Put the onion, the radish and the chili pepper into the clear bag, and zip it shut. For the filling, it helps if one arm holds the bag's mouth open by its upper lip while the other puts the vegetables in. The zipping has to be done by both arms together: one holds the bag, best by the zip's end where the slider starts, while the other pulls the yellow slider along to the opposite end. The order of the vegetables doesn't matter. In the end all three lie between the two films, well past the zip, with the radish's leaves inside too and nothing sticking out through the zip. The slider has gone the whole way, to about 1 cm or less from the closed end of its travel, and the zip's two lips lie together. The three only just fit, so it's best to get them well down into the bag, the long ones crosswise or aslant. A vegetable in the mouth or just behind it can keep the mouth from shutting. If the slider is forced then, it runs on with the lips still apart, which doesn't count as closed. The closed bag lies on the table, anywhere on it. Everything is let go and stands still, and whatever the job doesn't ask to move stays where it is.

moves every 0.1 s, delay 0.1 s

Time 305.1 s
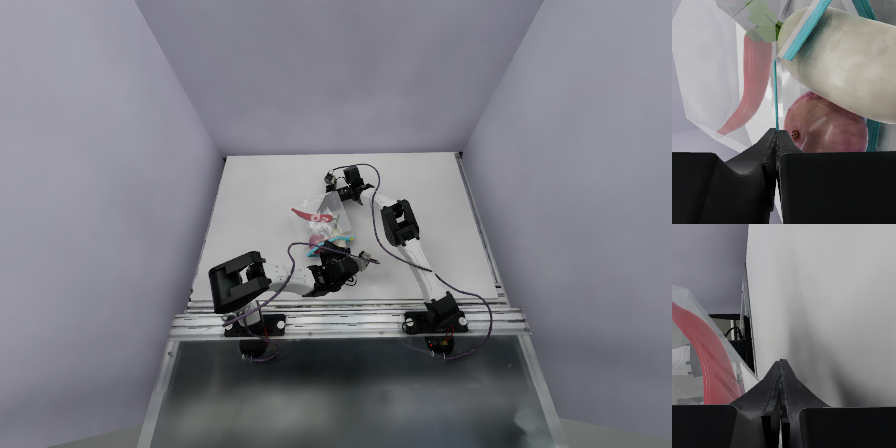C560 R473731400404519478514597520000 L487712356511535593516592463002

R498499504500503500500 L499499503
R497499508500506500500 L498499506
R495499511500508500500 L497498510
R494499515501510500500 L497498511
R493498517502511500500 L496498513
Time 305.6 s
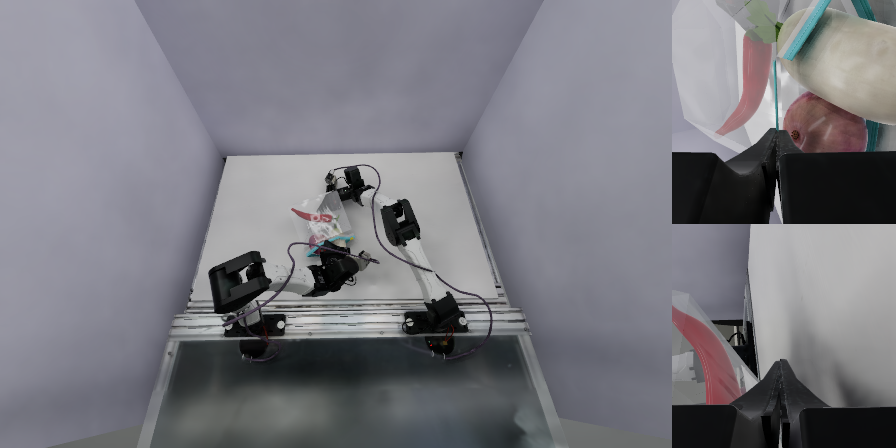C560 R472731401404518481515597518000 L487712357511535593516592463002

R493498517502511500500 L496497514
R492498517502511500500 L496497514
R492498517502511500500 L496497514501502498499
R492499517501511500500 L497497514500502498499
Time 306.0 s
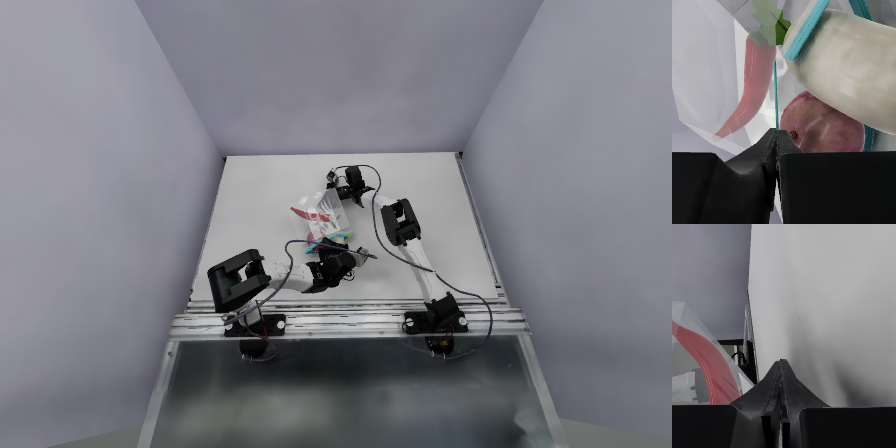C560 R471730405402519490517597517000 L485712360510536593516591463002

R492499516501511500500 L497496513500502497499
R492499516501510500500 L498495513500502497499
R492500515502509500500 L499494512500502497499
R493500513502508500500 L499493511501502497499
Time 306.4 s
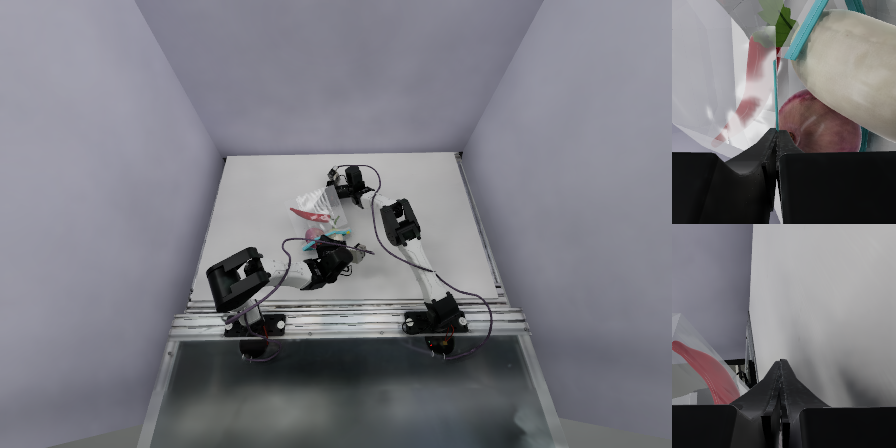C560 R469730408402519498519597515000 L483713363510537592517591461002

R493500512502508500500 L500493511501502497499
R493501513502508500500 L500493511501502496499
R493501512502507500500 L500493511501502496499
R495502509502506500500 L501492509501503497499
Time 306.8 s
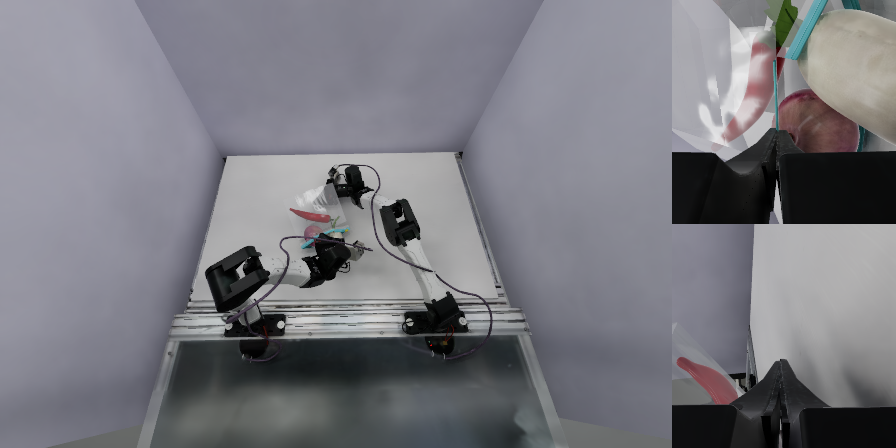C560 R468729411402519504520597514000 L482713365510538592518590460002

R496502507502504500500 L502492507502503497499
R497502506502503500500 L503492505502503497499
R497503504 L503493504502502497499
R497503504 L502493504502502498499
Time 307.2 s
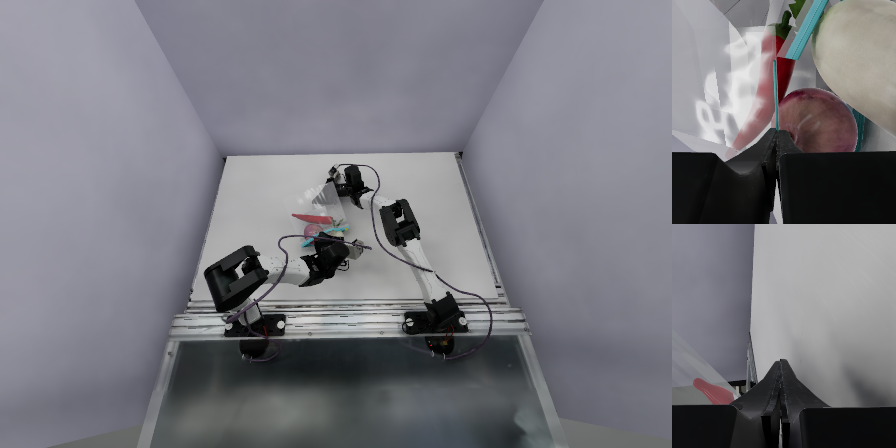C560 R467729412402519506520597513000 L482712366511539592518590460002

R497503504 L502494504502502498499
R498503504 L501494504502501498499
R499503503 L501496503
R499503502 L501497502
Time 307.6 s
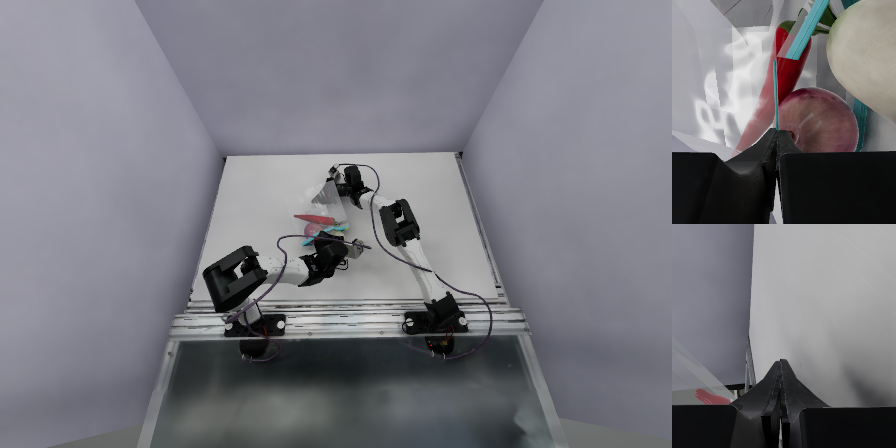C560 R467729413402519508520597514000 L482711367513537592519590461002

R499503501
R500503500
R500503500
R500503500
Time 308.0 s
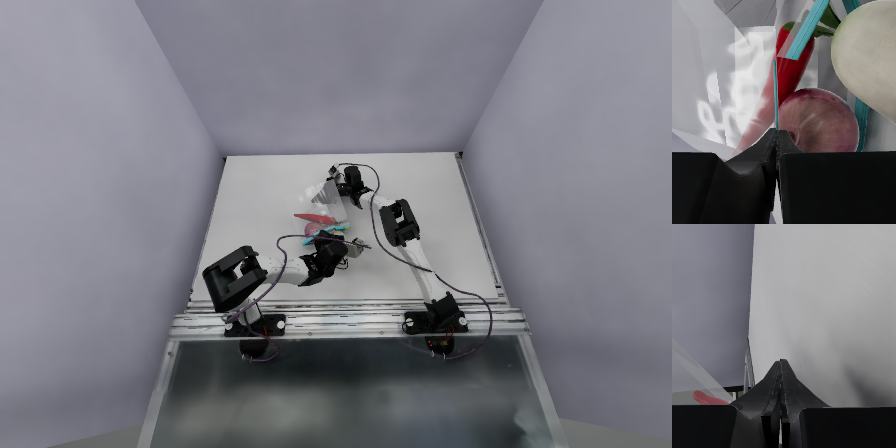C560 R467729413402519509520597515000 L482711367513537592519590461002

R500503500
R500504500
R500505499
R500506499
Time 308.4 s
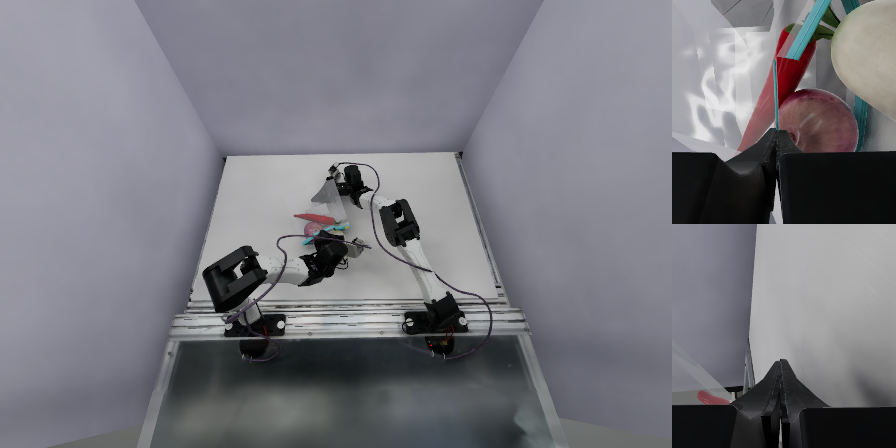C560 R466728414402519509520597516000 L482711367513537592519590461002

R500506499
R501506499
R501507499 L500501498
R501506499 L501501497501500501499
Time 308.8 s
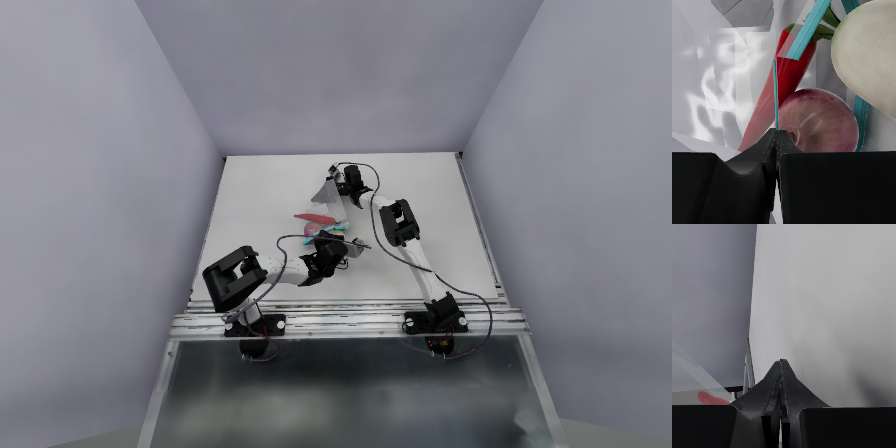C560 R466728414402519509520597516000 L482711367513537592519590461002

R500504499 L501501496502500501499
R500502499 L502501495503500502499
L501501494504500502499
L501501493504499503499
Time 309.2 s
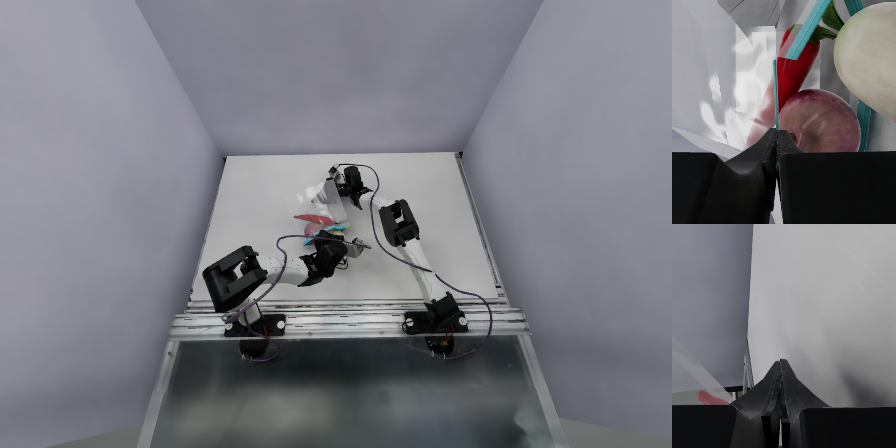C560 R466730413402519509520597515000 L482711367513536592520590462002

L502503492504499503499
L502504493504499504499
L501505494503500504499
L500507495502500504499
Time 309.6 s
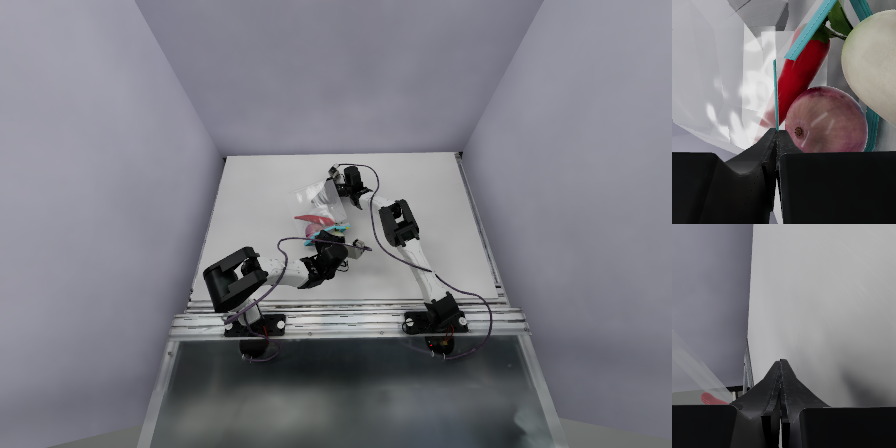C560 R466730413402519509520597515000 L483709366513532594520592466002

L500508496501500504499
L500508496500500504499
L500509496500500504499
L500509496500500504499
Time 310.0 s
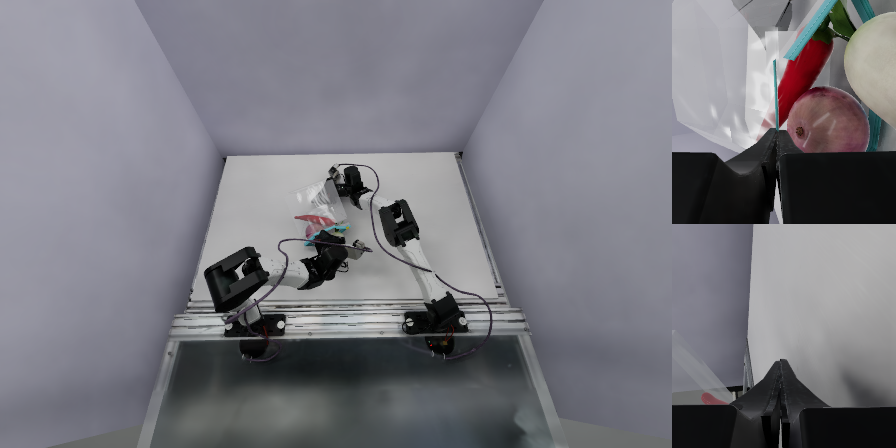C560 R466730413402519509520597515000 L483709365513531594520592467002

L500506497
L499502499
hold
hold
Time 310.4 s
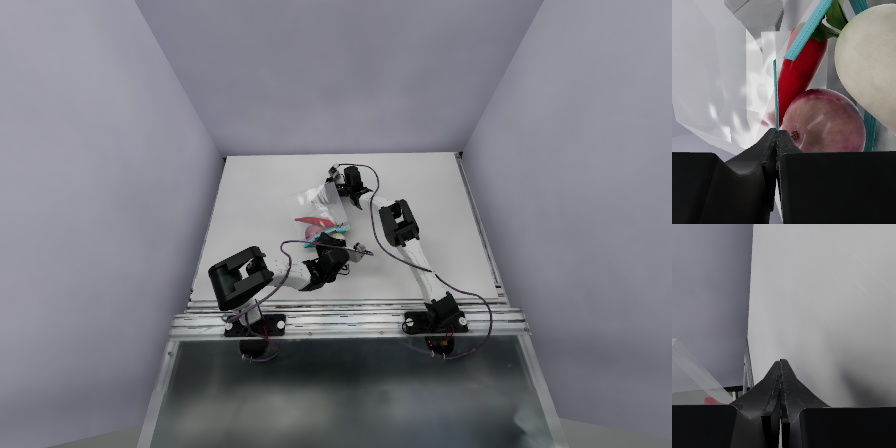C560 R466730413402519509520597515000 L483711364512531594516593467002

hold
R500500501 L500499502499499502499
R500500502 L500498503498499504499
R499499504 L500497504497500506499
R498499505 L501496506496500508499
R498502505 L501495507496500508499
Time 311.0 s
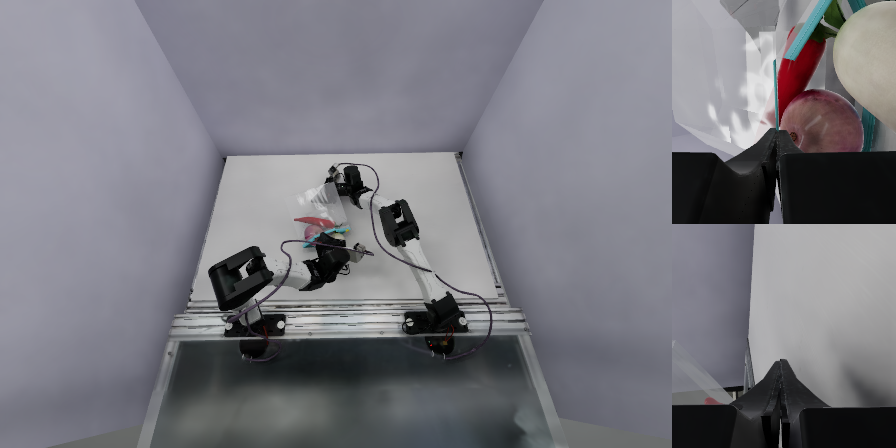C560 R466728414402519509520597515000 L483712364511533594514593466002

R499506504 L502495507495500509499
R499508503 L501496507495500509499
R499508503 L500497508495500509499
R499506504 L499498508495500509499
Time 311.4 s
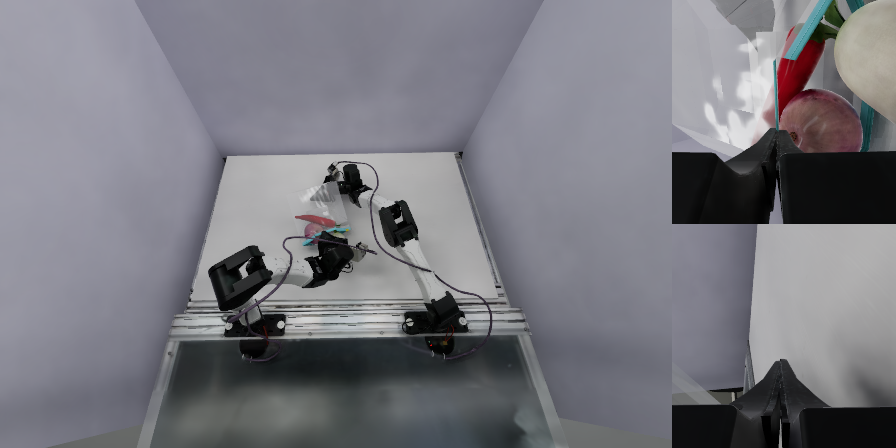C560 R465728415402519509520597516000 L484710365509536593507593464002

R499505504 L498499508494500510499
R499505503 L499499507495500508499
R500505501 L499501505496500506499
R501506500 L499502504496500504499
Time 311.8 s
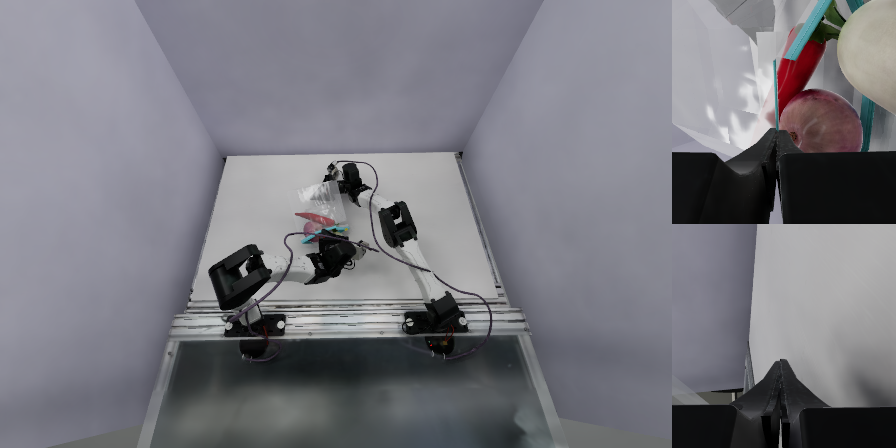C560 R465728416402519509520597516000 L484709367507538592502592461002

R501506500 L500502504497500503499
R501505500 L500500504497500502499
R501505500 L501500505
R500503500 L501499504
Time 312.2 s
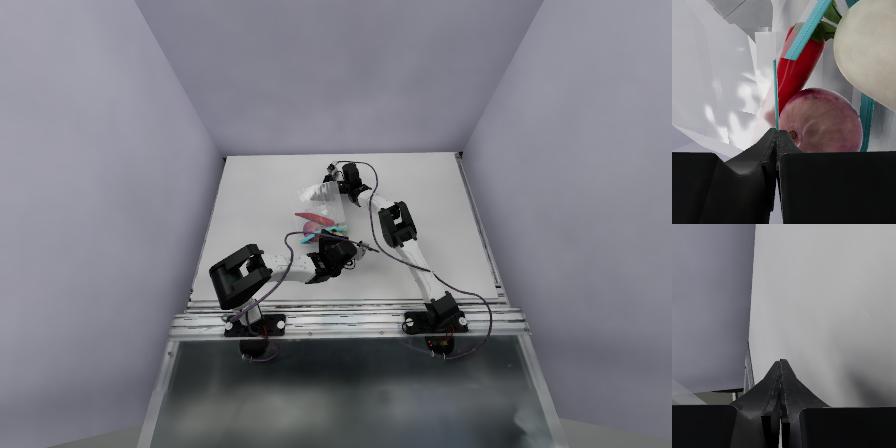C560 R465729416402519509520597515000 L484709367505540592499592460002

L501501502
L501502500
R500498501
hold
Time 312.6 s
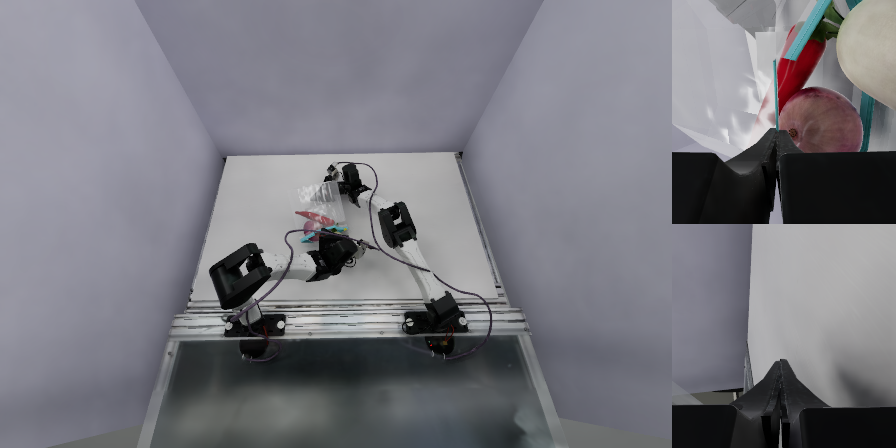C560 R465730416402519509521597514000 L484709368505541591498591459002

hold
hold
hold
hold
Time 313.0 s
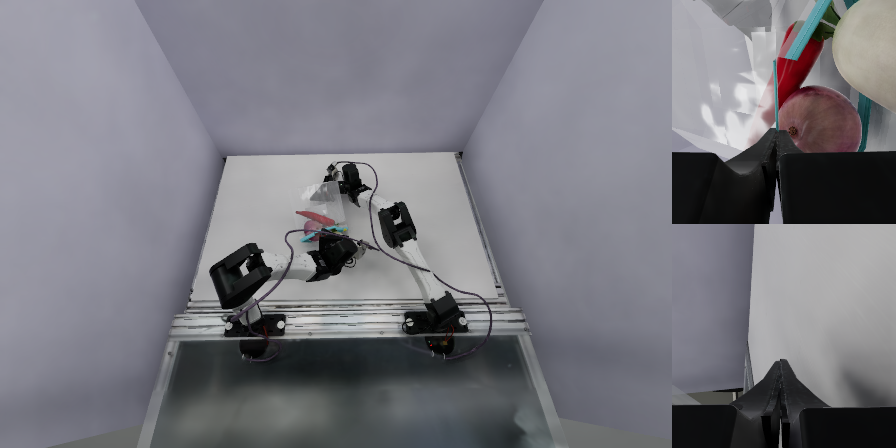C560 R465729416402519509520597515000 L484710368505542591498591458002

R501496499501499501500 L500499499503500499499
R502490498503499503500 L500499499506501498499
R502485497505498505500 L501500498509501498499
R503481496507498506500 L499501496510501499499
R503477496507498507500 L498501495511500500499
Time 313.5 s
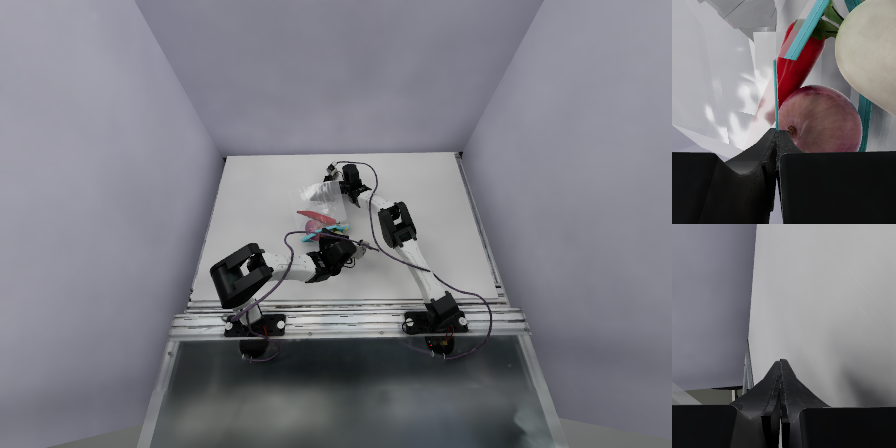C560 R465729416402517507518597516000 L485710368507539592500592461002

R503471496508498508500 L498498494512500500499
R503462498510498509500 L499495494513500499499
R504457498511498509500 L498495494513500499499
R504454499511498509500 L498494494512500499499
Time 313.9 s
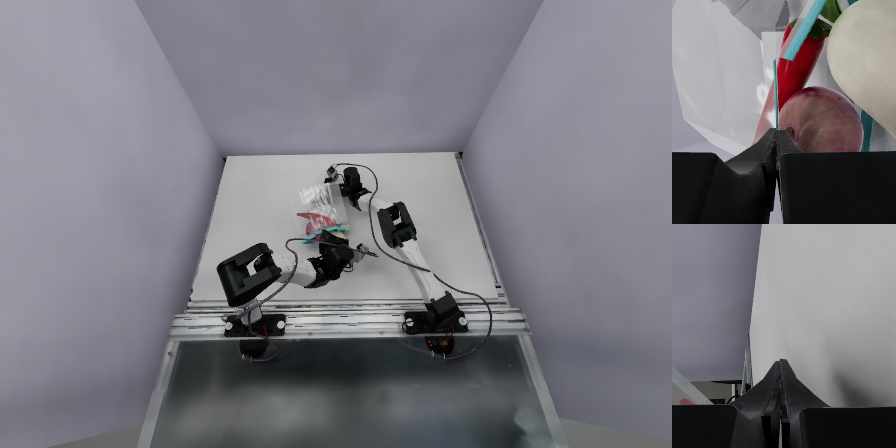C560 R465730414401513505514597519000 L485712367508531595499595469002

R504452500511499509500 L498494494511500499499
R504452501511499508500 L498493494510499498499
R505454501510500508500 L498494494509500498499
R505455501509500507500 L497495494509500499499
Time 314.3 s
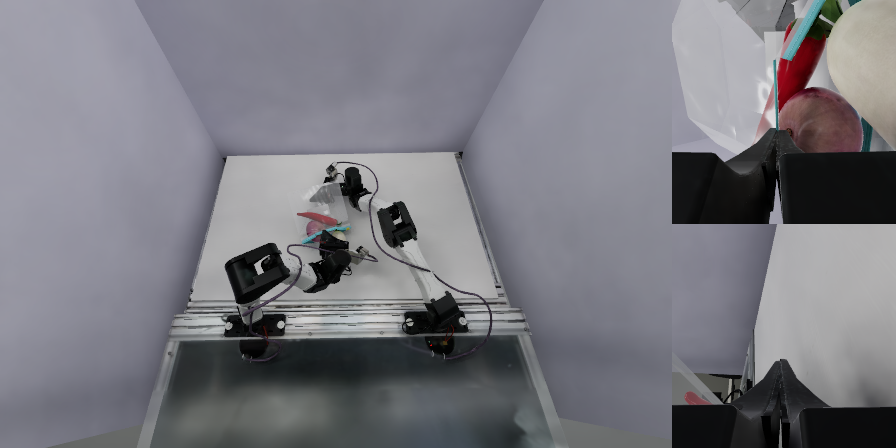C560 R465726413400508503508597525000 L485712366509523597499597477002

R506457500509500507500 L497496493508500499499
R506460501508500506500 L497496493507500499499
R506463502507501505500 L497495494505500499499
R506466503506501504500 L497495494504499499499
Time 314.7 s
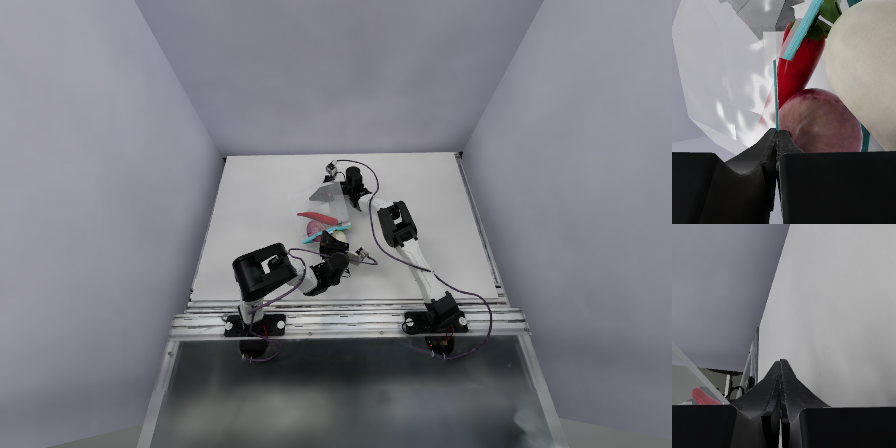C560 R465723412400504502504596528000 L485712366510518598500598482002

R505467504505502504500 L496497495
R505469504505502503500 L496499494
R506469504505502503500 L496500495
R504471504505502503500 L497500497
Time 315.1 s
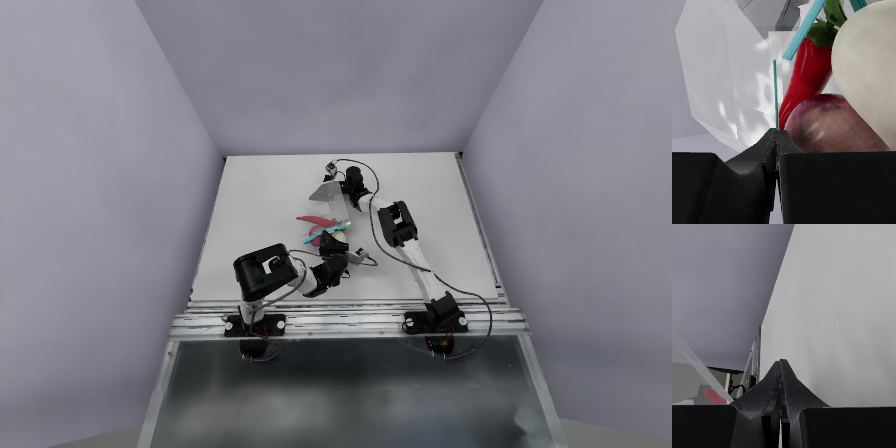C560 R465721412400503502503596529000 L485711365510515598501599485002

R503476503504501502500 L498500499
R502486503503501501500
R501499502
R500507501
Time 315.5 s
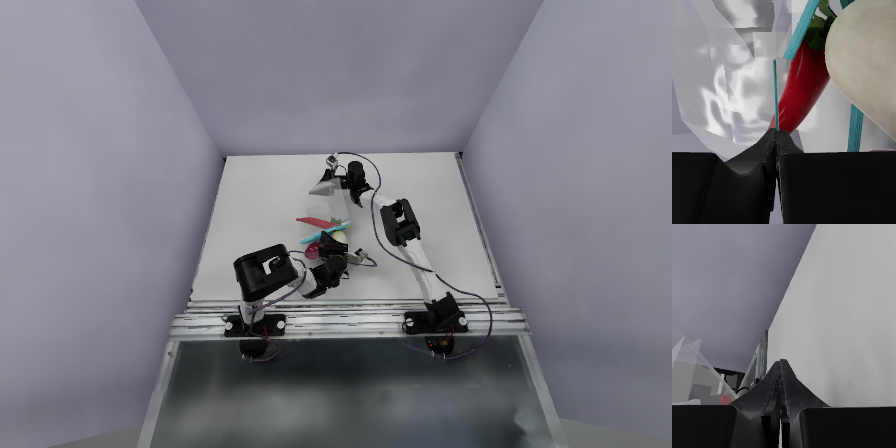C560 R465712413400499502500594534000 L484710364508514599501599486002

R499509500
R500509500
R500509500
R500509501
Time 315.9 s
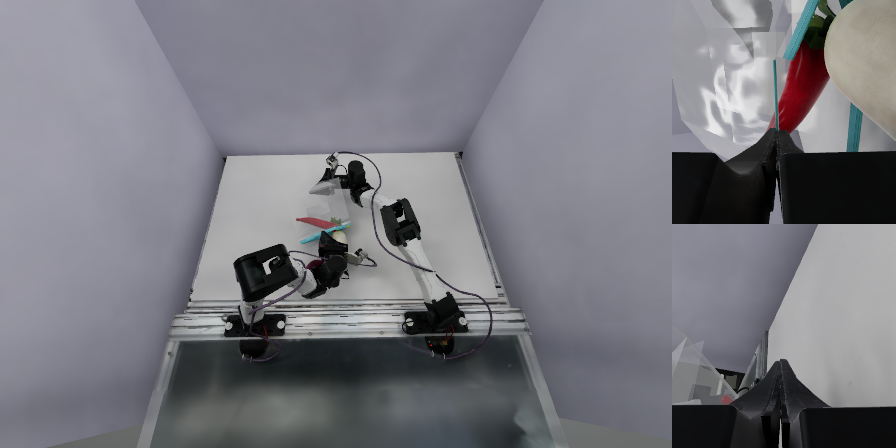C560 R466712413400499502500594534000 L484711364508514599501599486002

R500508501
R500507500
R500507500
R500506500
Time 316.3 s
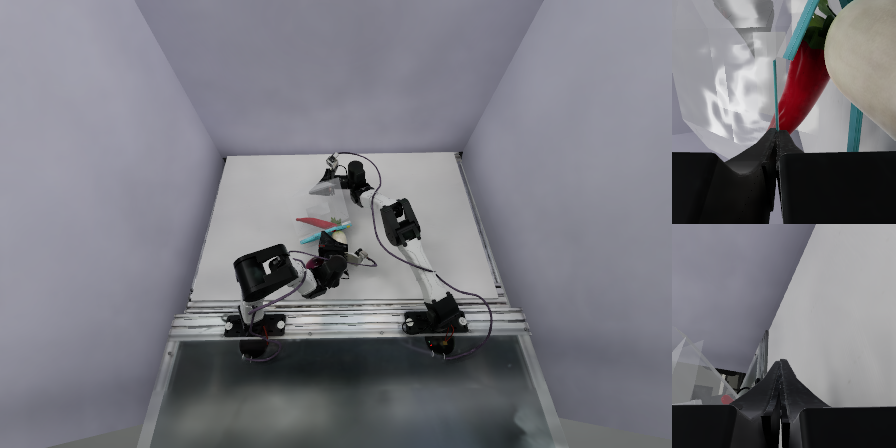C560 R466713413400500502501594533000 L484711364508514599501599486002

R500505500
R500505500
R500505500
R500505500
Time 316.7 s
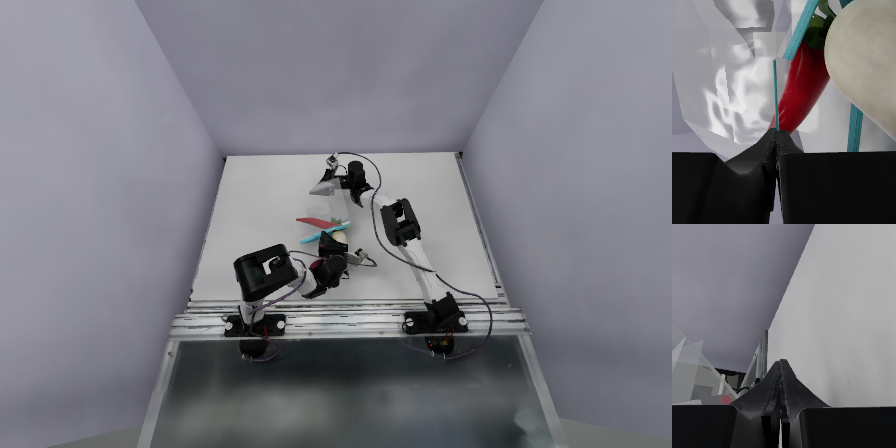C560 R466713413400500502501594533000 L484711364508514599501599486002

R500505500
R500505500
R500504500
R500504500
